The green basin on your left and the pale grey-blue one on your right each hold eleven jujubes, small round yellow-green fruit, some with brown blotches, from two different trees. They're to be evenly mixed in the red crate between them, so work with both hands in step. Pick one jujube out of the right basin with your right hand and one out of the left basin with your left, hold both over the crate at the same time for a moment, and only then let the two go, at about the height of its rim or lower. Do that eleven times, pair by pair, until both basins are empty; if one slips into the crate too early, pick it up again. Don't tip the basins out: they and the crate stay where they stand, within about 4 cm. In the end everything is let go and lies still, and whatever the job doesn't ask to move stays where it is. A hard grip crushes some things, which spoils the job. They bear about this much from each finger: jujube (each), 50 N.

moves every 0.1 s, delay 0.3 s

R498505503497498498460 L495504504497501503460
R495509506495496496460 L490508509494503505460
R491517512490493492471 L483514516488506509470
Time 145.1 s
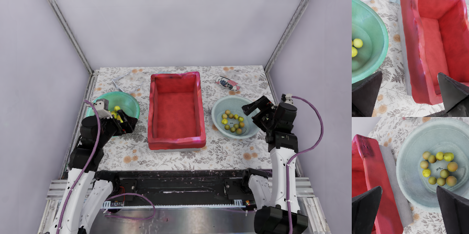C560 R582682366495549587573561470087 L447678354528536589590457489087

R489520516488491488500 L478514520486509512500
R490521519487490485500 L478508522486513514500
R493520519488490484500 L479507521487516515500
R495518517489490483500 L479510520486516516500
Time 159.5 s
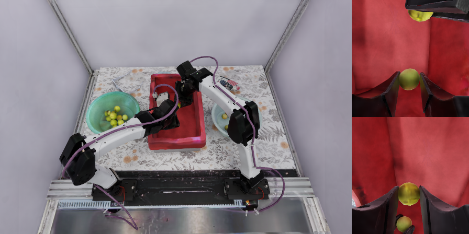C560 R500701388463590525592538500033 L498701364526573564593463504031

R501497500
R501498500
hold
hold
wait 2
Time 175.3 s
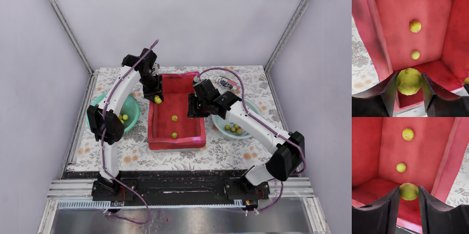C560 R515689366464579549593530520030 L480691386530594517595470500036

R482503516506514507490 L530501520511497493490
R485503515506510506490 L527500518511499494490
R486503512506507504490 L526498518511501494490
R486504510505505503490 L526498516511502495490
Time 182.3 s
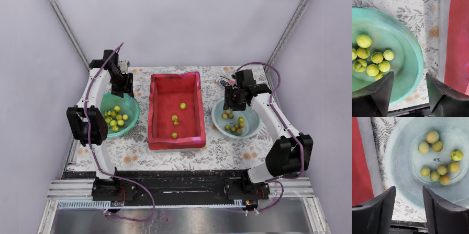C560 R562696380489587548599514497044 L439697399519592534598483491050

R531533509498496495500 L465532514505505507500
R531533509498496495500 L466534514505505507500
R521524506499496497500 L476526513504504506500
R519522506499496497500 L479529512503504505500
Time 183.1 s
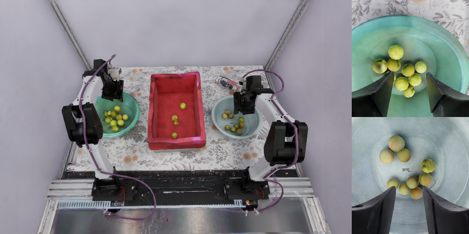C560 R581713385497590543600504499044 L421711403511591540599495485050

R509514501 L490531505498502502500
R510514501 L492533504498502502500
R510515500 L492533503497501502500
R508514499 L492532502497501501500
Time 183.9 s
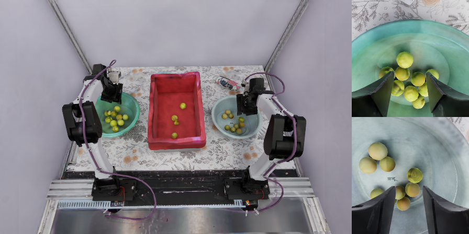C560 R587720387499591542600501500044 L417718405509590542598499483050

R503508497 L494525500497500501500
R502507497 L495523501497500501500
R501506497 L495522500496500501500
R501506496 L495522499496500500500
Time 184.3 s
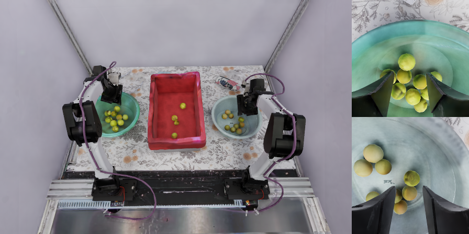C560 R589722388500591542600500501044 L416720405508590542598499482050

R501506496 L496522499496500500500
R501506496 L496519499496500500500
R500504497 L497512499
R500502499 L498503500
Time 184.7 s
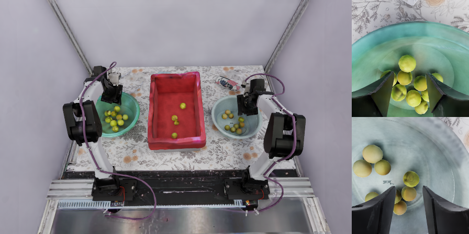C560 R589723388499591542600500501044 L415722405508590542598499482050

hold
L500498501
L500498500
L500498500
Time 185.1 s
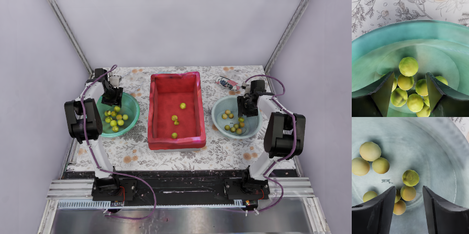C560 R589724387499591541600501502044 L415726405508592539598499482050

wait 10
R500502500 L500501499
R501505501 L499504499
R501508501 L499507498
R501508500 L499507499
R501509499 L499508501
R501509500 L499508502
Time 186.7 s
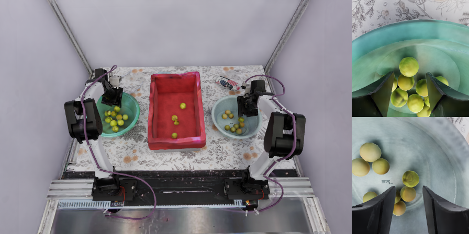C560 R589725387498591541600501502044 L415727404508592539598499482050

R501510500 L499509502
R501510500 L499511501
R501510500 L499511501
R501509501 L499512502
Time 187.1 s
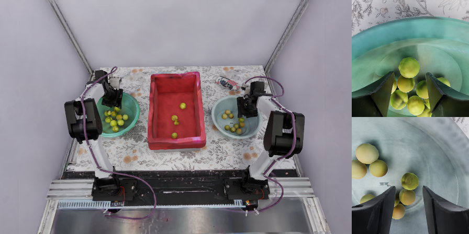C560 R589727387498591541600501502044 L414729404508592539598499483050

R500507501 L499511502
R500508501 L500512502
R500508500 L500514501
R500509500 L500517500
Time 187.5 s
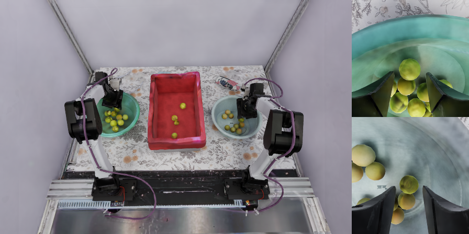C560 R590730387498591541600501501044 L414730404508592539599499483050

R500510500 L501519500
R500510500 L500520500
R500510500 L501520500
R500508500 L501518500
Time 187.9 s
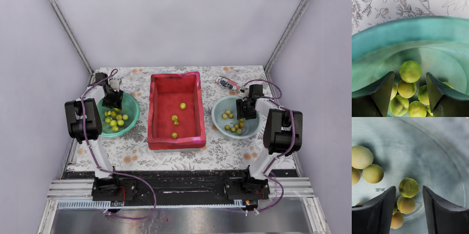C560 R590732387498591541600501501044 L414732404508591540599499483050

R499505501 L501514500
R500502501 L500512501
L501510500
L501511500
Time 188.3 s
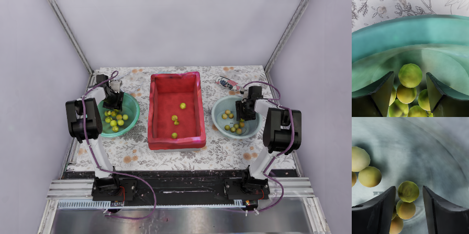C560 R590735387498591541600501501044 L414734404508591540599499483050

L501511499
L501511499
L501510499
L501506499
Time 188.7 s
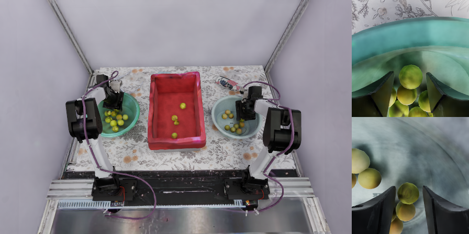C560 R590735388498591541600501502044 L414735404507591541599500483050

hold
hold
R499499500499501500474 L501501500500501500472
R499499500499501500474 L501501500500501500472
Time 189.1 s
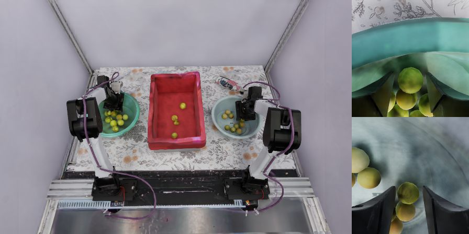C560 R590735387498591541600501502044 L414737404508592540598499483050

R500499500499501500481 L501501500500501500479
R500499500499501500487 L501502499500501500489
R500499500499501500487 L501502499500501500489
R500499500499500500487 L501502499500500500489
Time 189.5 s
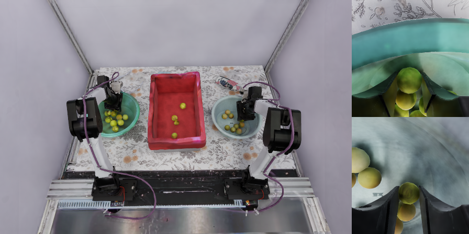C560 R590735387498591541600501502032 L414737404508591540598499482034

hold
hold
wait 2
R494487500 L502489495
R488475500 L504477492
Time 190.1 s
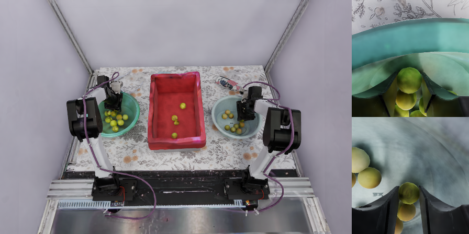C560 R590735387498591540600501502032 L414737404508591540598499482034

R476455500502501501490 L510455486500500499490
R465437500505501502490 L517434480500499497490
R456425497508501505490 L527416481501498495490
R468441496507502504490 L524428490503498495490
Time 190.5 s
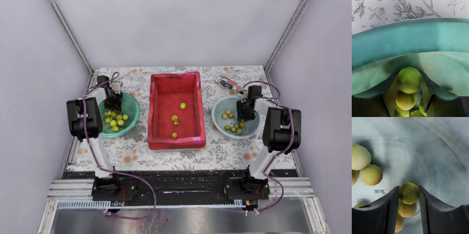C560 R589734386498593538600502502032 L414737403508592539598499482034

R468447491505503506490 L533428494503497493490
R463452486503504507490 L543434493501496491490
R452446484504503509490 L553430492499494489490
R460452488506502507490 L545439495501495490490
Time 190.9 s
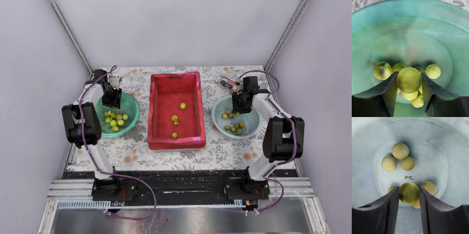C560 R578716387494590544600505503032 L417721400509592539598498482034

R460448489507503508490 L548436494502495489490
R460449487506504508490 L549436491500494488490
R452448486506504509490 L555432491500493488490
R462458488506503507490 L546443493501495490490
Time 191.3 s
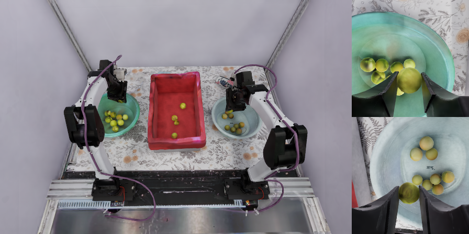C560 R565703384489588545599511503032 L429708400514591538598492483034

R464459488506504507490 L547452490498495489490
R469466489505505506490 L542465486495494489490
R463467489506505506490 L546464489496494489490
R456471489507503507490 L551470488496495489490
